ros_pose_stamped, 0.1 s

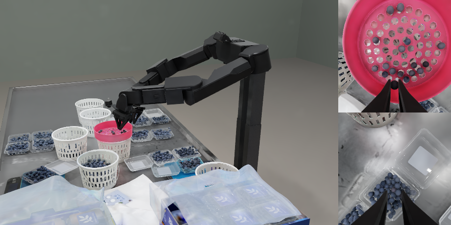R 529 -168 113, 26 22 -94, 59 -81 -3, 21. L 647 56 183, 20 -20 -96, -74 -67 -1, 11. Camera 997 1681 858, -33 -88 -34, -94 35 0
right_pose: {position: {x: 0.5292, y: -0.1681, z: 0.1126}, orientation: {x: -0.937, y: -0.304, z: -0.161, w: 0.066}}
right_gripper: {position: 0.0208}
left_pose: {position: {x: 0.6474, y: 0.0563, z: 0.1831}, orientation: {x: 0.905, y: -0.401, z: 0.131, w: 0.052}}
left_gripper: {position: 0.0111}

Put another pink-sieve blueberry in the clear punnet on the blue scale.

right_pose: {position: {x: 0.5594, y: -0.1388, z: 0.1461}, orientation: {x: -0.923, y: -0.329, z: -0.184, w: 0.075}}
right_gripper: {position: 0.0222}
left_pose: {position: {x: 0.6249, y: 0.0725, z: 0.2023}, orientation: {x: 0.903, y: -0.399, z: 0.147, w: 0.064}}
left_gripper: {position: 0.0105}
